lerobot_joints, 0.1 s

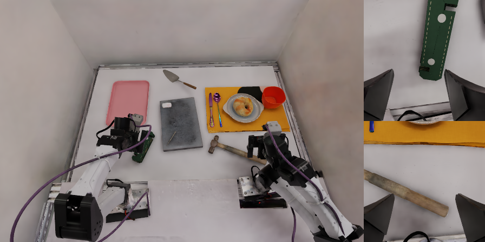R joints 26 8 22 -57 24 18, 147 -304 122, 78 -9 -62, -7 -100 5, 92. L joints -13 61 37 -35 0 8, 229 261 100, 48 -10 -87, -33 -94 -7, 77. Camera -148 63 954, 49 -4 -87, -11 -99 -2
{"right_j1.pos": 26.0, "right_j2.pos": 8.5, "right_j3.pos": 22.4, "right_j4.pos": -56.5, "right_j5.pos": 24.0, "right_j6.pos": 17.7, "right_grip.pos": 100, "left_j1.pos": -13.4, "left_j2.pos": 61.3, "left_j3.pos": 36.7, "left_j4.pos": -35.0, "left_j5.pos": -0.1, "left_j6.pos": 7.7, "left_grip.pos": 84}

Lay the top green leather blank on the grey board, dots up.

{"right_j1.pos": 26.0, "right_j2.pos": 8.5, "right_j3.pos": 22.4, "right_j4.pos": -56.5, "right_j5.pos": 24.0, "right_j6.pos": 17.7, "right_grip.pos": 100, "left_j1.pos": -16.7, "left_j2.pos": 62.8, "left_j3.pos": 35.5, "left_j4.pos": -30.3, "left_j5.pos": 2.5, "left_j6.pos": 6.3, "left_grip.pos": 83}
